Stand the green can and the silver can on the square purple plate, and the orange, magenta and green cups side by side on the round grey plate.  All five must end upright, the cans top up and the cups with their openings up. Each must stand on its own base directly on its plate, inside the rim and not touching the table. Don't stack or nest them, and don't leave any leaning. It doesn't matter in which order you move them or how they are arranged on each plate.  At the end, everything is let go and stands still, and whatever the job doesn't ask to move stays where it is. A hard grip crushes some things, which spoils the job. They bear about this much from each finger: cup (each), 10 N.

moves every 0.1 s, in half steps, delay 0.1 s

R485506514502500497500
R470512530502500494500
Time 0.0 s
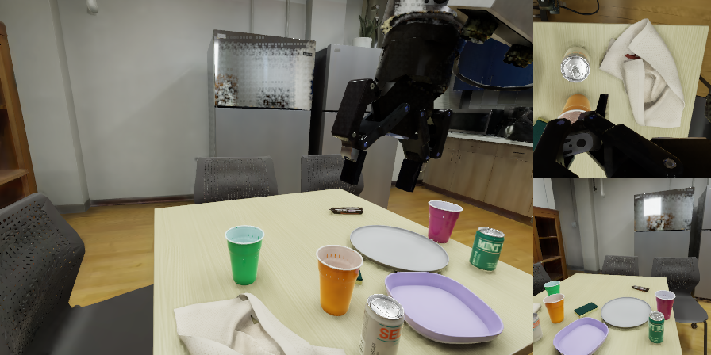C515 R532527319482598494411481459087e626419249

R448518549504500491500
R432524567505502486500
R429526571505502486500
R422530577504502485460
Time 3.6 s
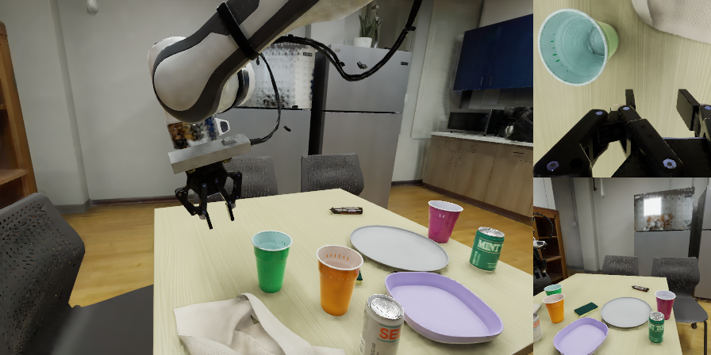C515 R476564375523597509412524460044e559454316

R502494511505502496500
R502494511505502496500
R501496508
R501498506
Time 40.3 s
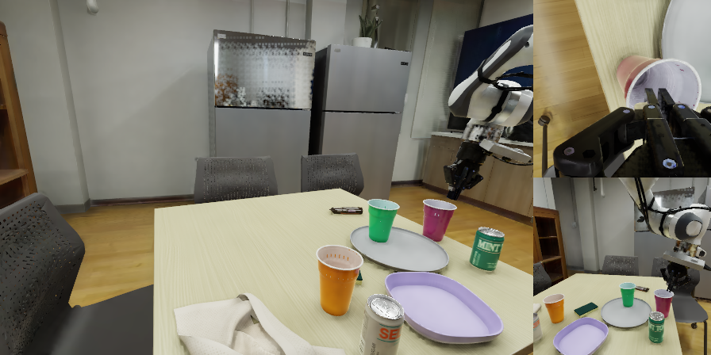C515 R645568441474597495405474485008e632456338

hold
hold
hold
hold
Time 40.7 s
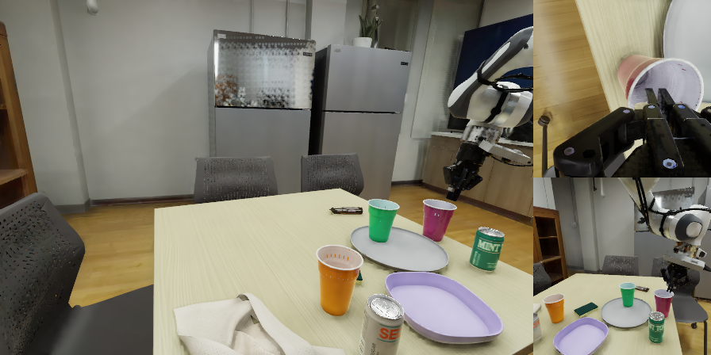C515 R645568442474597495405474485008e632457339

hold
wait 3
R509482502
R520464507
R538436516500500500536
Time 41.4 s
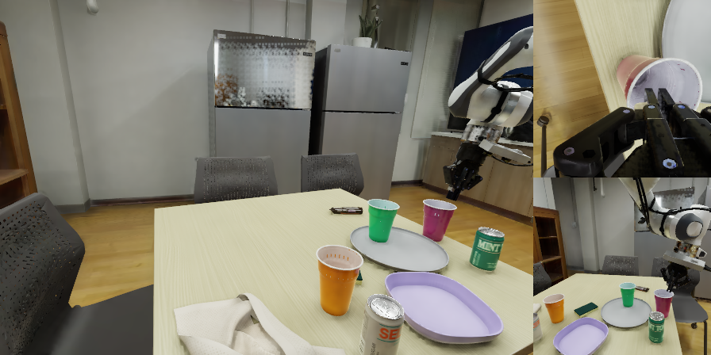C515 R646568442474596495405473485008e632457339

R550416523500500500536
R543442520501500498533
R531474516501500498524
R516508509500498497515
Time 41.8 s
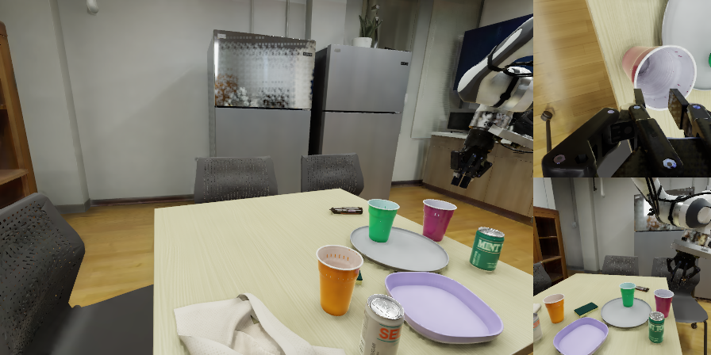C515 R651557444473596496405472486033e634457338

R505528506500498497507
R502532507
R503530510
R503524512
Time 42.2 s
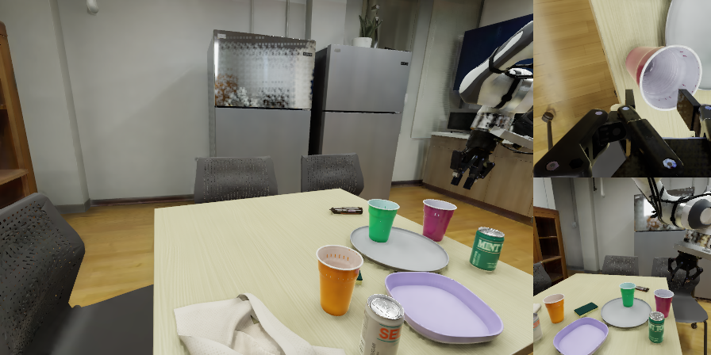C515 R652559445472596495405472486044e635459339

R503516512
R504510511
R503506510
R503504510
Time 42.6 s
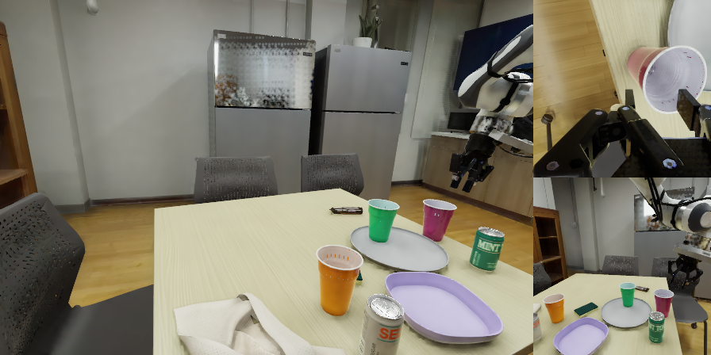C515 R652561445472596495405472486044e635460339

R503504510
R503504510
R503504510
R502504507
R502504504
R502504501
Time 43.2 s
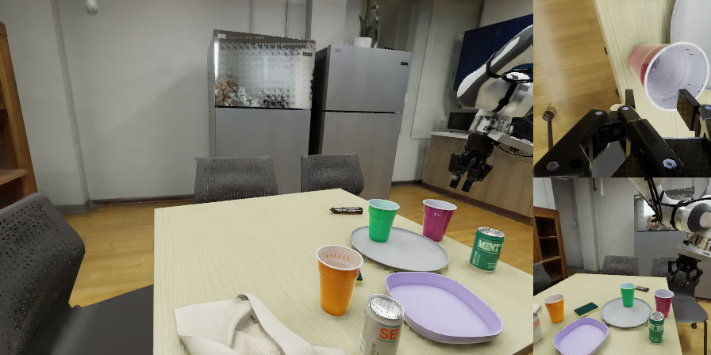C515 R652561446473596496405473485044e635461340

hold
hold
hold
hold
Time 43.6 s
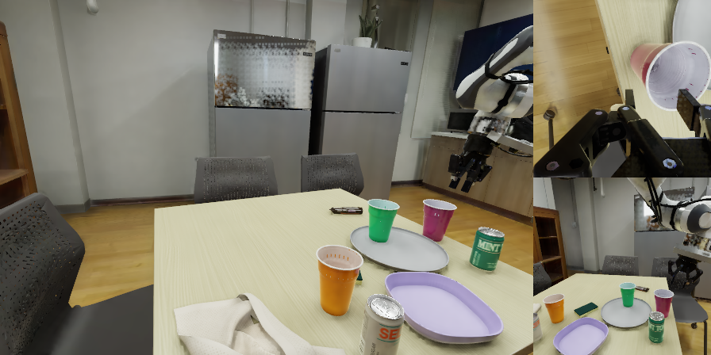C515 R653562446474596496405474485044e635461340

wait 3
R494516498
R490536497
R482558497
R479576494
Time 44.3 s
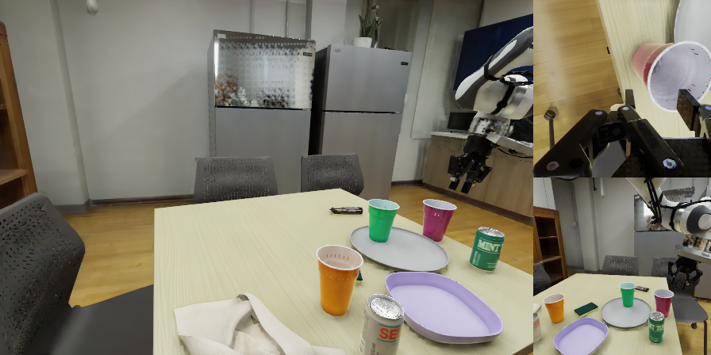C515 R652564446474597496405474485044e635462340

R478576493
R478570493
R479556494
R484544495
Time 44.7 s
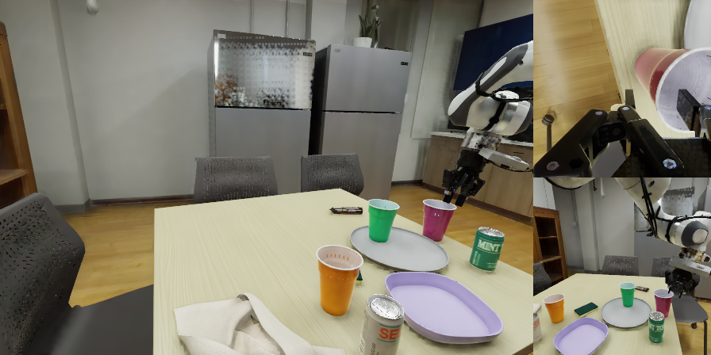C515 R650575446475597495405475484044e634465342

R485530496500500503463
R488522496500500503464
R490514497500502507467
R491508498500502510476
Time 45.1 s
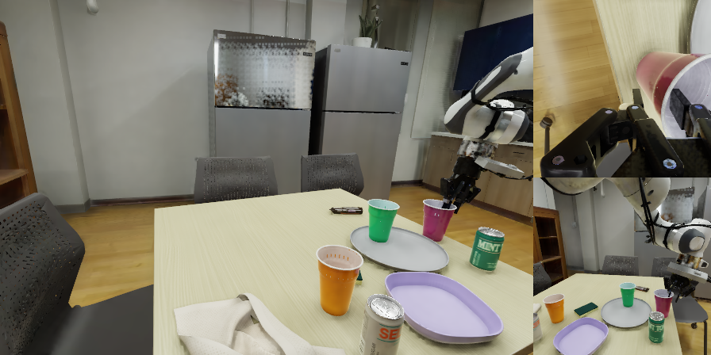C515 R648580445475597495405475484027e634467343

R491506498499502514486
R493502500500502517495
R490500500499502522500
R487496500498502526500
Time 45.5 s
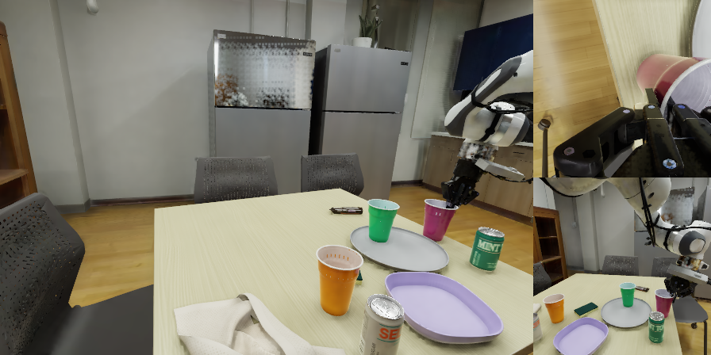C515 R649582445474596494405473484008e634469344

R482494501498502526500
R478492503498502526500
R475488504498502523500
R473484502498502519500
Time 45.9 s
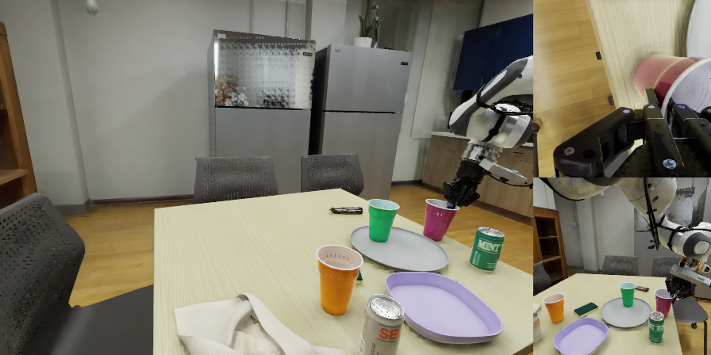C515 R648582444467594493407467484008e636471344

R470472503500502517500
R469462502499502514500
R471446498501502506500
R474432495501502496500
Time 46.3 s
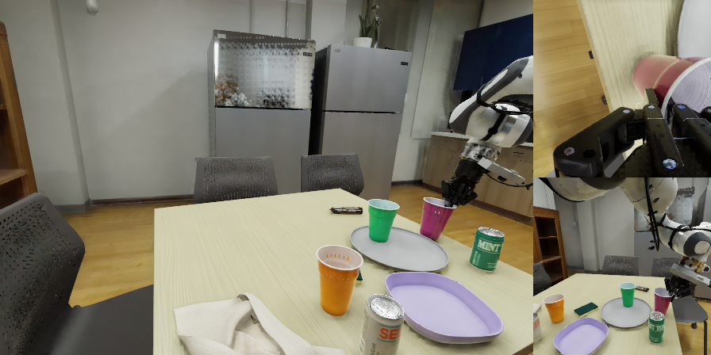C515 R646581445465593493408464484008e636471344

R474420491502504487500
R476416485501504478500
R484438478499504482500
R490460473497504488500
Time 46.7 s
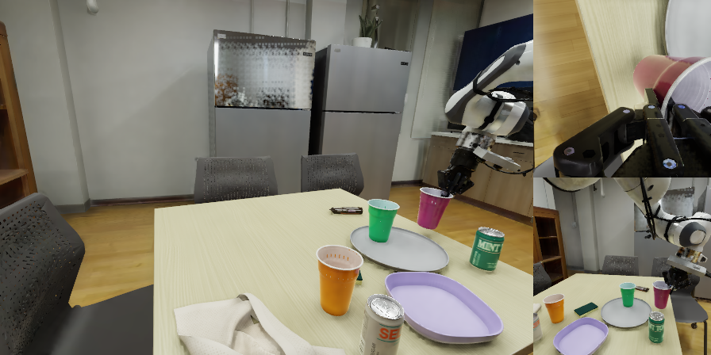C515 R643571448471596496406471482008e633465342

R496480472496506495500
R503494472497506498500
R504498478497506498500
R500494480
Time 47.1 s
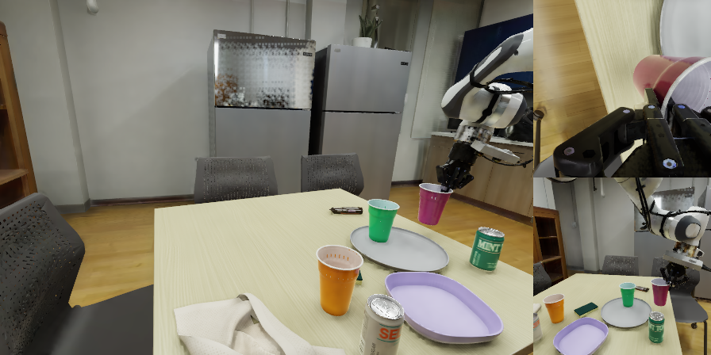C515 R643569447473596496405473483008e631461341

R498490483
R497490488
R498492493
R497496498
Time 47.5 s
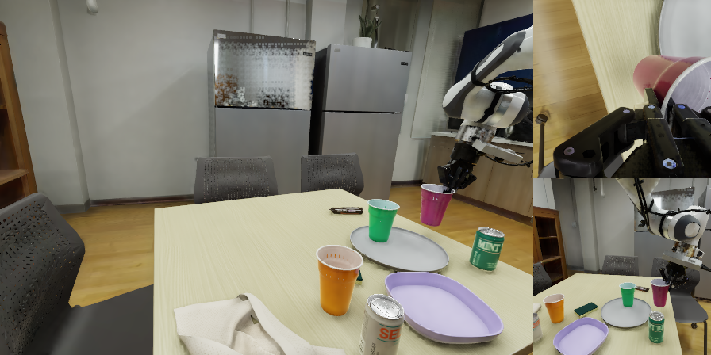C515 R643568444474597495405474485008e631459340

hold
R498504503
R499504504
R498504506
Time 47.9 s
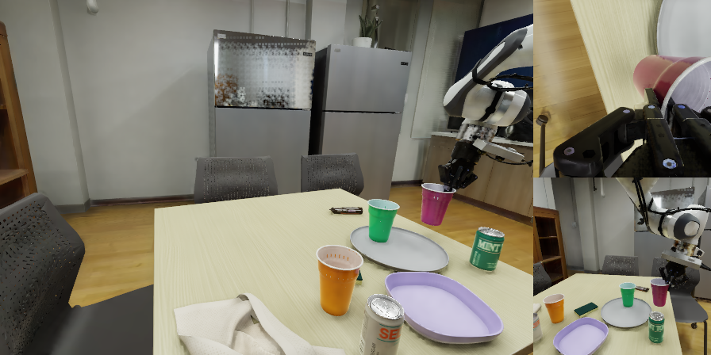C515 R643568444474597495405474485008e631458340

R498502506
R501502506
R501504506
R502504504
R502504504
R502504504
R502504504
R502502504
R501502506
R501500506
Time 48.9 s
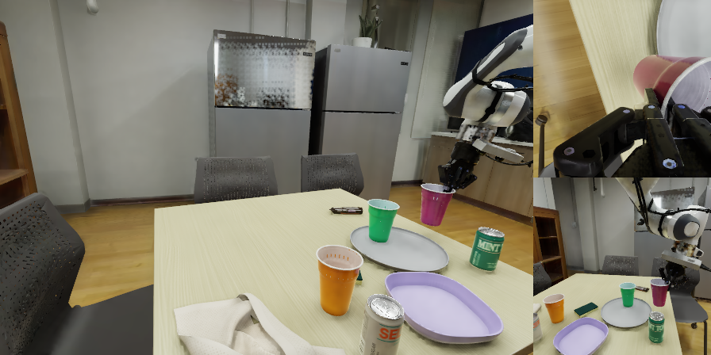C515 R643568444474596495405474485008e631458340

R499500504
hold
hold
hold
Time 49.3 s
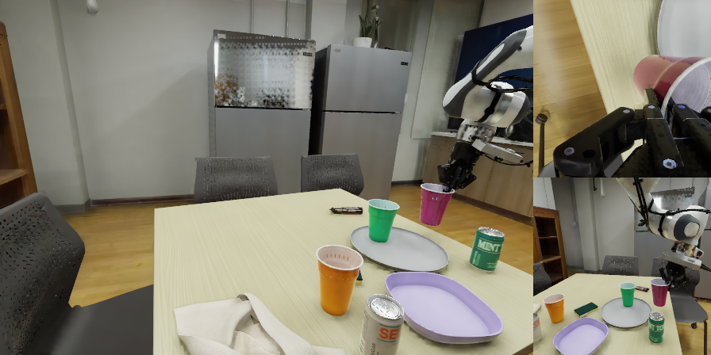C515 R643568445474596496405474485008e631459340

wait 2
R486490482
R474482468
R454484445497500498500
R439486424
R432486414
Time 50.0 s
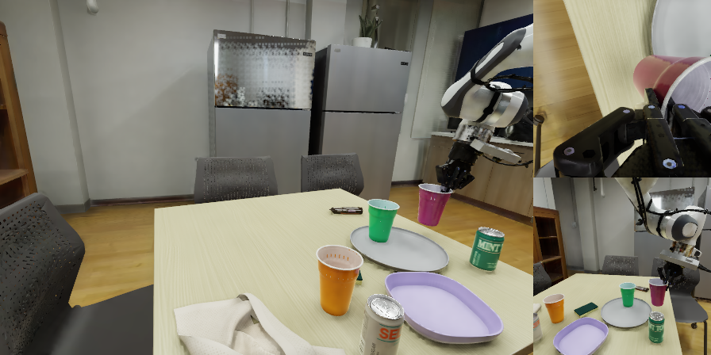C515 R639568443473596495405473485008e630457339

R429494404496500495500
R430502400496502495500
R436506399
R451506415
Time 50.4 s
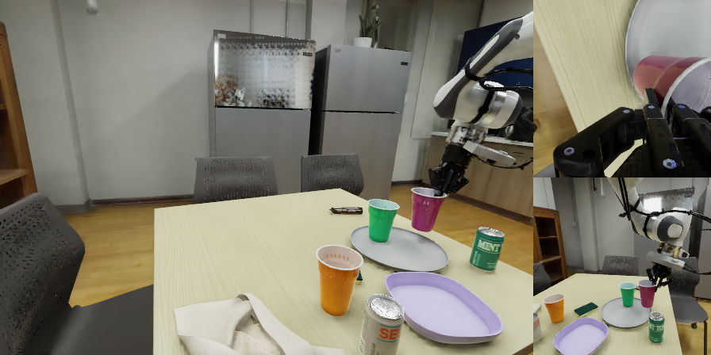C515 R629570434475596493405474484008e626449335

R466514429
R478520446500502497500
R485524456
R489524464
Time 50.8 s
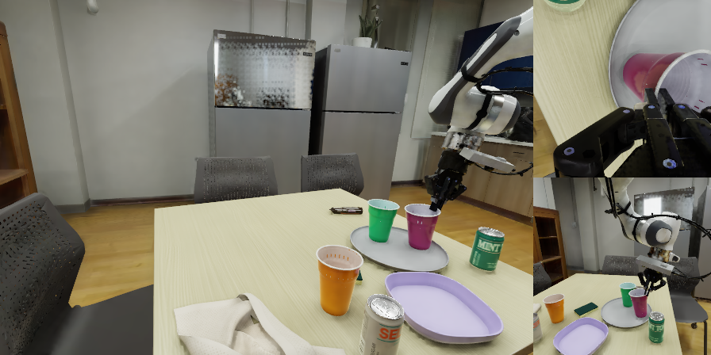C515 R624573427476597492405475484008e624445333

R489520472
R491516476
R490516480
R492512484
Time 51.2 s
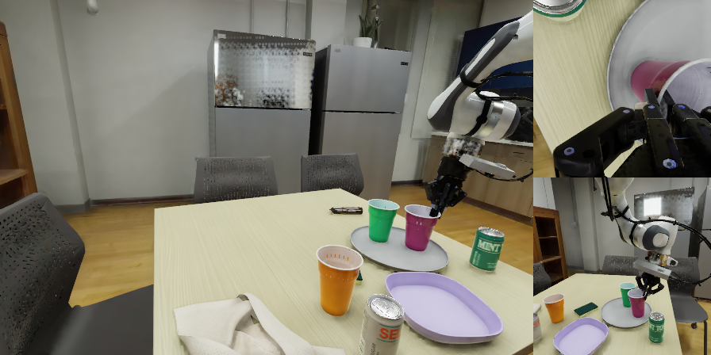C515 R623577424476597491404475485008e624445333

R494514485
R494516488
R496518489
R496514489
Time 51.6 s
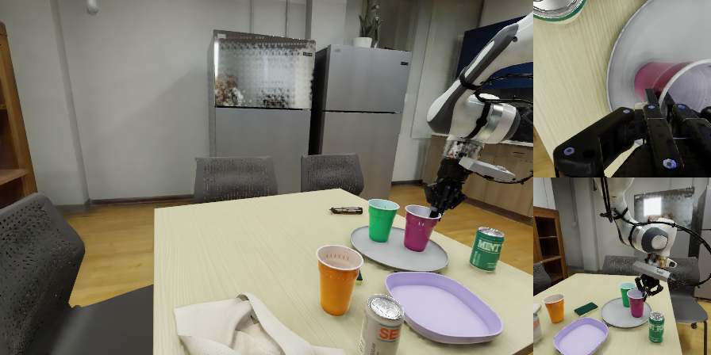C515 R623578424477597491404475485008e624446333

R494510491
R494506491
R494502491
R496502492
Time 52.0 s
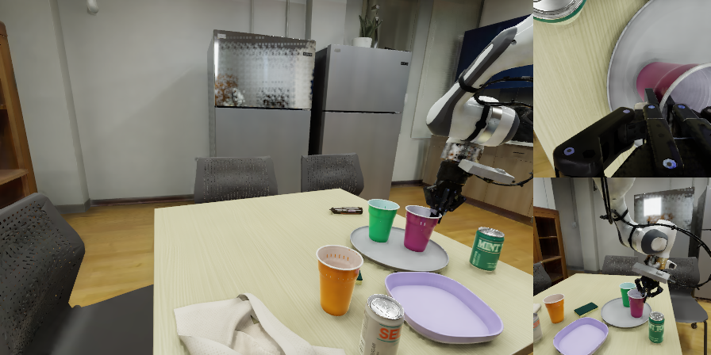C515 R623580423477597491404475485008e624446333

R496502492
R496500492
R496498492
R500496493
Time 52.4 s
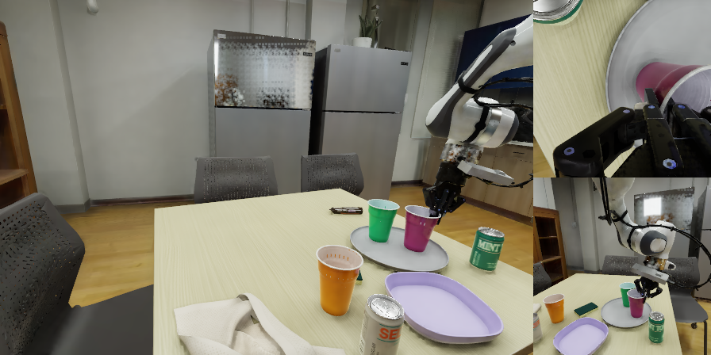C515 R622581423476597492404475485008e624446333

R502492494
R504492495
R502490497
R501494498
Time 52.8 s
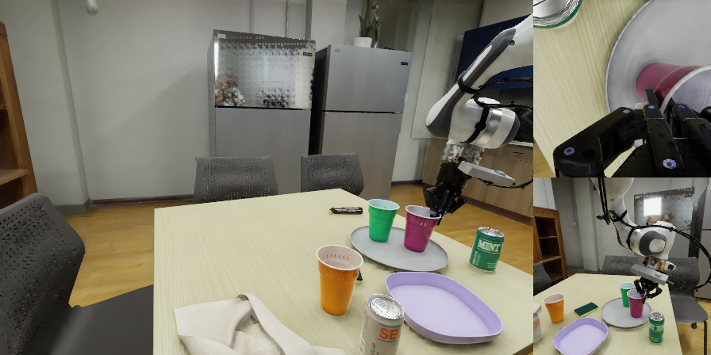C515 R622580423476597493404476486008e623446333

hold
hold
hold
hold
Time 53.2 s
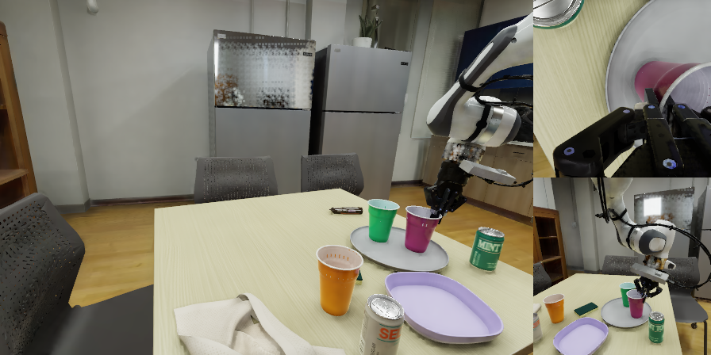C515 R622580422476597493404476485008e623445333

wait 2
R500502500498500499536
R500502500498500499536
R500502500498500499533
R500502500497500500524
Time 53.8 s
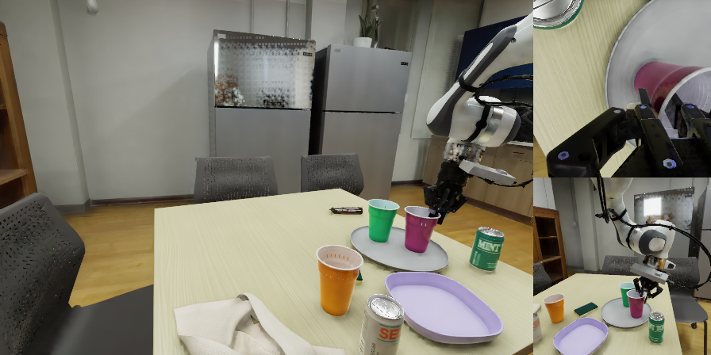C515 R622580422477597493404476485024e623445333

R500502500497500500516
R500502500497502500507
hold
hold
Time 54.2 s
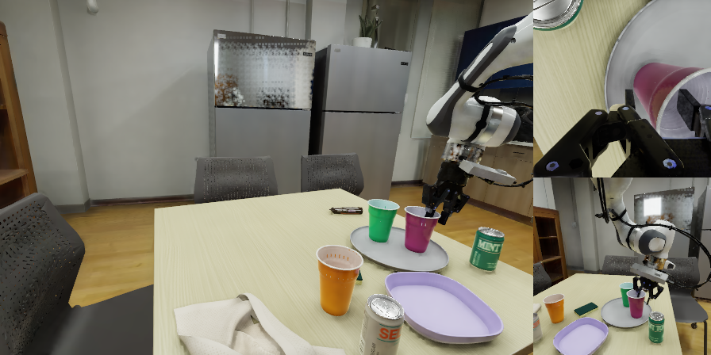C515 R622580422477597492404476485045e623445333

hold
R501502506
R501502506
R501502506
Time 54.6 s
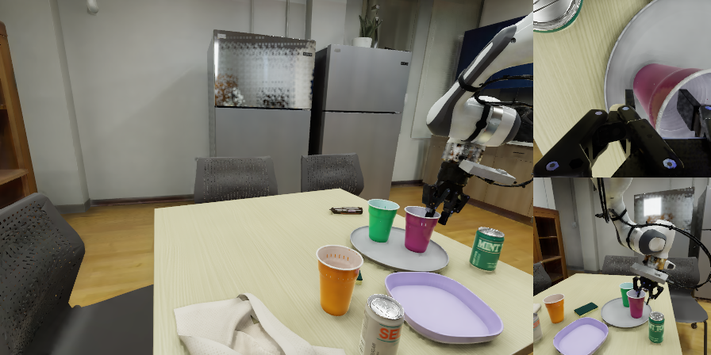C515 R622580422476597492404475486045e623445333

R502504504
hold
hold
hold
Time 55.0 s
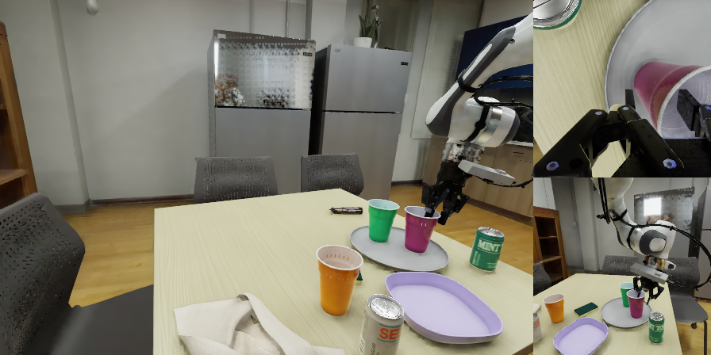C515 R622580422476597492404475486045e623446333

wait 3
R506476499
R512454501
R523414502502498497500
R533382500503498492500
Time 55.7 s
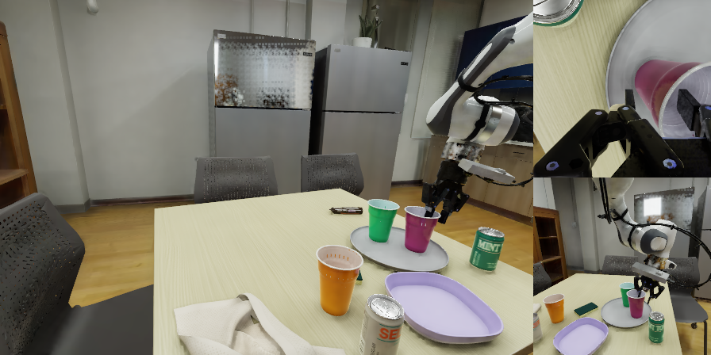C515 R623578423476597492404475486045e623445333

R548386476505498486538
R559402452506498482538
R563428430506498479534
R563458410506500479525
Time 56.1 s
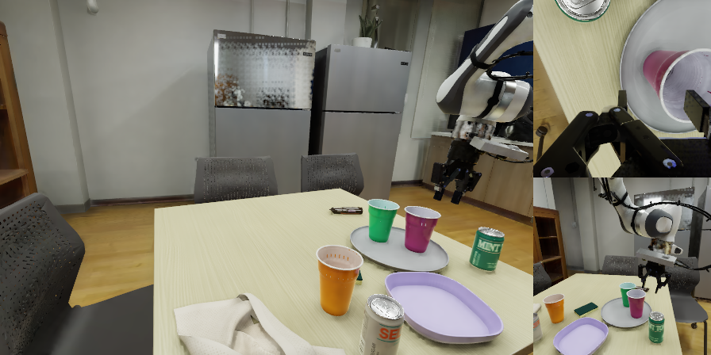C515 R631564424481598494403481485061e623439327

R561476406507500478517
R555488411508500479508
R542492424509498482500
R529504439508498486500
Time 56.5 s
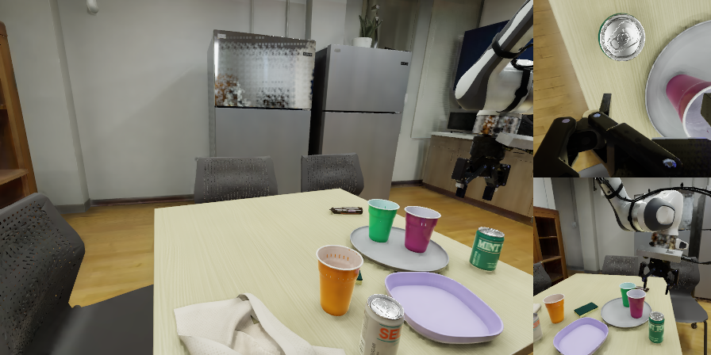C515 R641561414490599495402490485082e622432319

R519510452508498489500
R513516460508498489500
R511516466507498490500
R507514470506498492500
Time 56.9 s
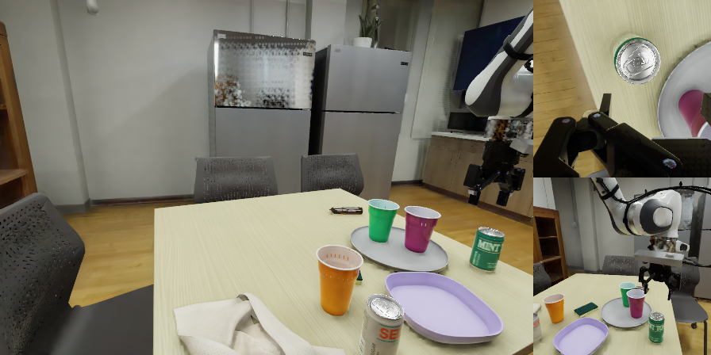C515 R645563408495600497401495485082e622430316

R506508475506498492500
R507506478506498492500
R506504479506498492500
R506506479506498492500
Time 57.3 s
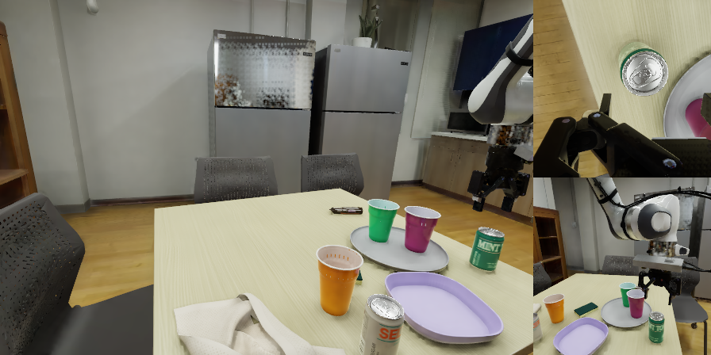C515 R647566405498600497401497485082e622430316

R503502482506498495500
R501498486506498495500
R498494489505498496500
R497492490505498496500
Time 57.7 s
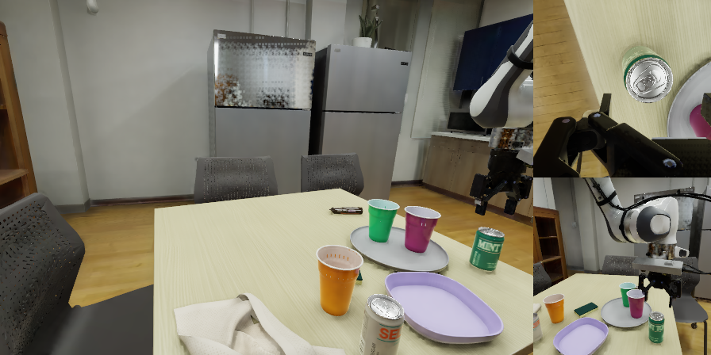C515 R648568404499600497401498485082e622430316

R497492490505498496500
R497492490505498496500
R497492490
R497494490
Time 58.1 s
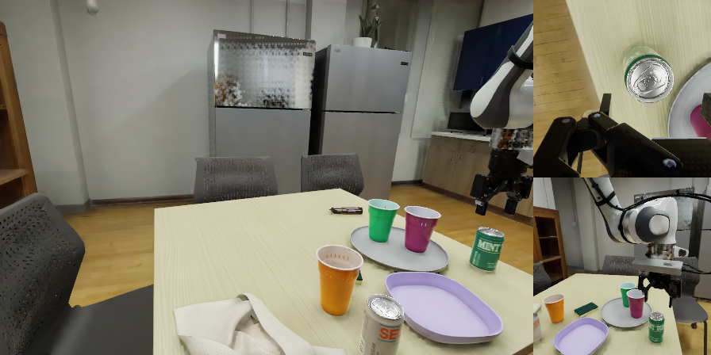C515 R648567404500600499401499485082e622429316

R498494493
hold
hold
R502502504
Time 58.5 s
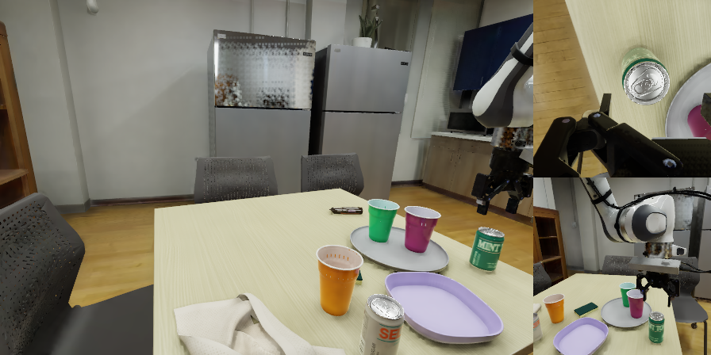C515 R647566403500600500401500484082e621428314

R502504504
R502504504
R502504504
R502504504
R502504504
R501504506
R501504506
R501504506
R501504506
R501504506
R499502504
R500502503
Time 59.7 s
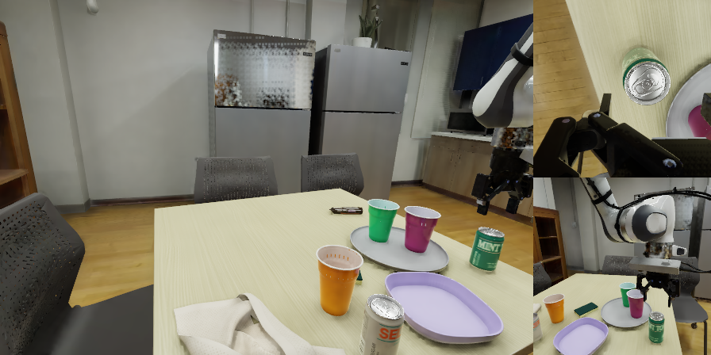C515 R647567403500600500401500484082e621428314

hold
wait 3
R498514499
R498530499
R498554499
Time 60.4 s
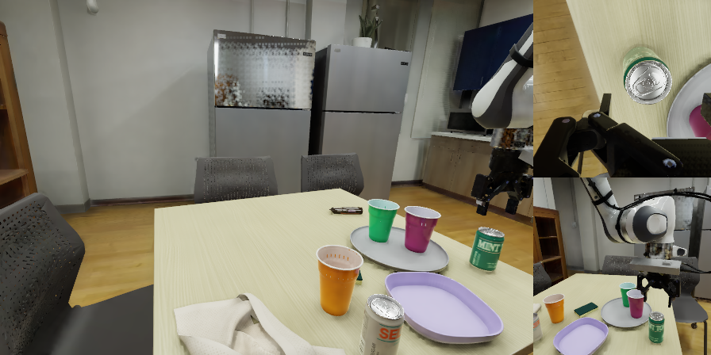C515 R647567403500600500401500484082e621429315

R500568500
R498566499
R497560500
R498548503
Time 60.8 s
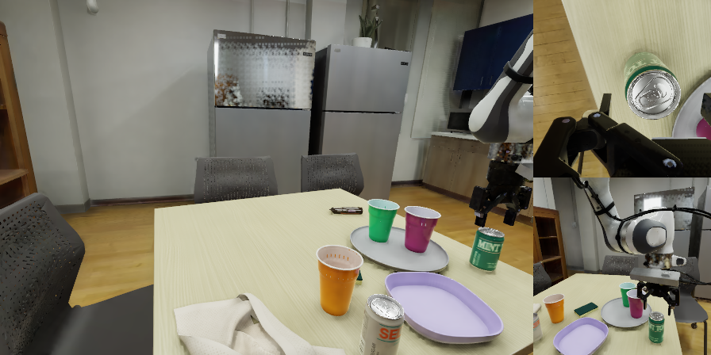C515 R648576403501600499401501484082e622432319

R496538505
R495530506
R495526506
R494522505
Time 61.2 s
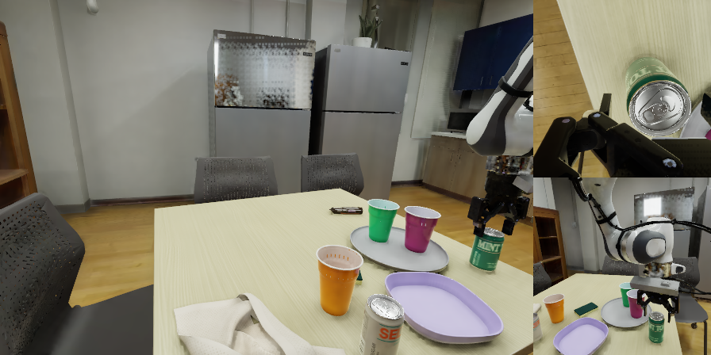C515 R648582402502600499401502484082e623435323

R494522505
R494522505
R494520505
R494514505
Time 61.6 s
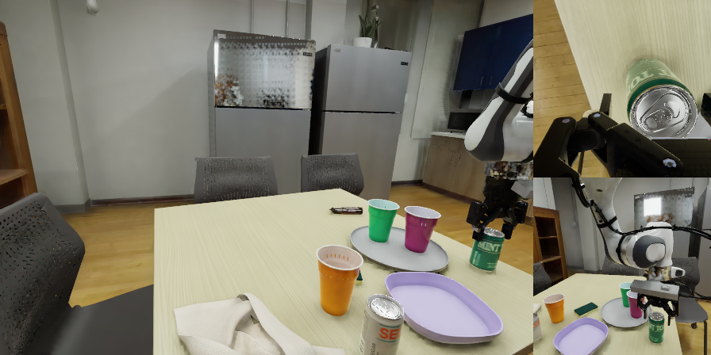C515 R648585402502600499401502484082e623437325

R494510505
R494504505
R492502504
R492500504
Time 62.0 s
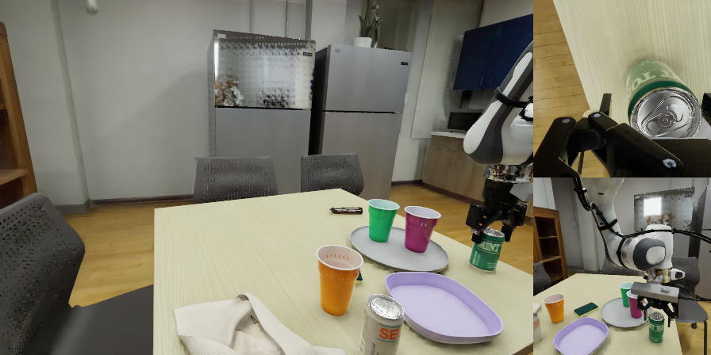C515 R648586403502600499401502484082e623438326

R493500502
R493500502
hold
hold
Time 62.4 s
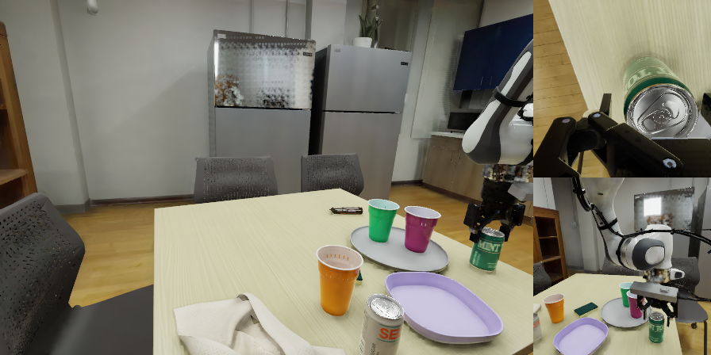C515 R647586403501600499401501485082e623438326

hold
hold
hold
hold
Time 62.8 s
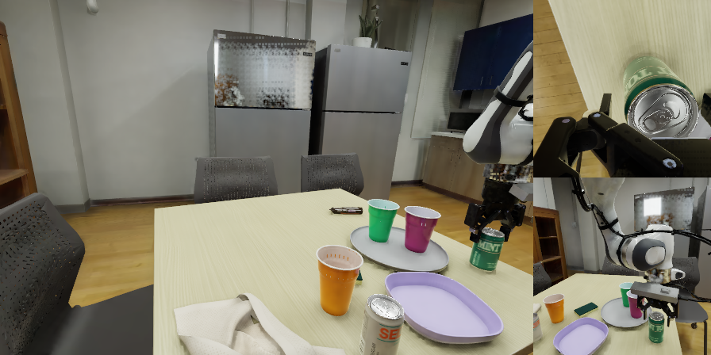C515 R647586403500600500401500485082e624438326

hold
hold
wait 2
R501500498500500500460
R501500498500500500460
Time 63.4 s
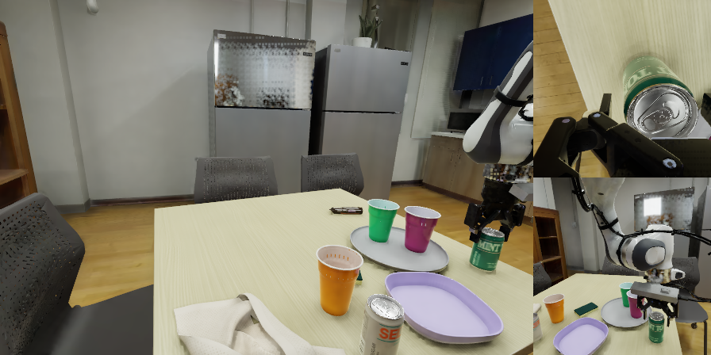C515 R647586403500600500401500484081e624438326

R501500498500500500460
R501498498500500500461
R501498498500500500470
R501498498500500500471
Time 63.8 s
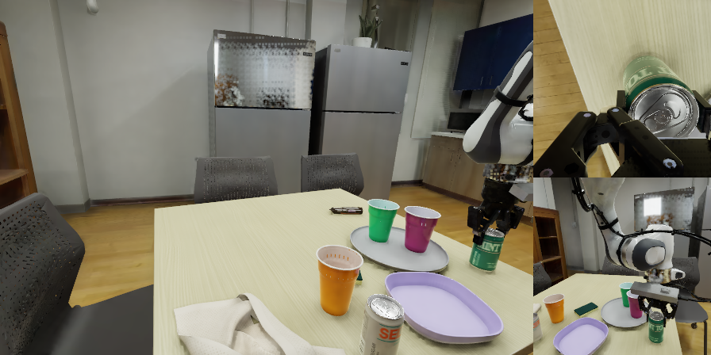C515 R647586403500600500401500484059e624438326

R501486498500500500472
R501474498500500500472
R485448486
R468424476
R436404452
R407392430
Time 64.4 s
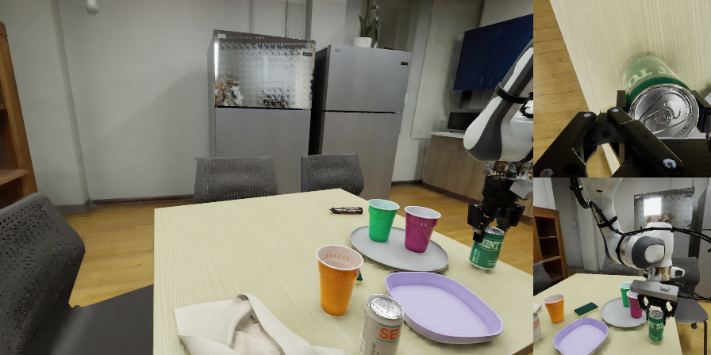C515 R646583403500600501401500484059e623436323

R396398419
R398406416
R410418417
R442438434
